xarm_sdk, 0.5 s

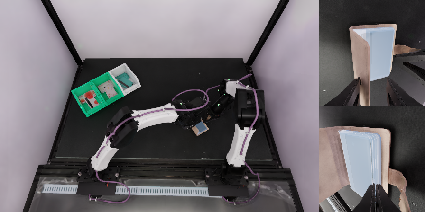R 287 -233 32, -34 52 -78, 37 -69 -62, 0. L 252 -161 77, 22 -37 -90, 46 -78 43, 28. Camera -171 -12 956, 51 3 -86, 2 -100 -2
right.set_servo_cartesian([287.1, -232.6, 32.3, -141.6, 2.3, 29.8])
right.set_gripper_position(0)
left.set_servo_cartesian([252.3, -160.9, 76.7, 154.5, -0.1, 30.5])
left.set_gripper_position(269)

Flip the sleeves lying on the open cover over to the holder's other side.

right.set_servo_cartesian([284.9, -212.5, 48.8, -142.3, 1.1, 30.4])
left.set_servo_cartesian([252.9, -159.9, 76.3, 154.7, 0.1, 30.4])
left.set_gripper_position(267)
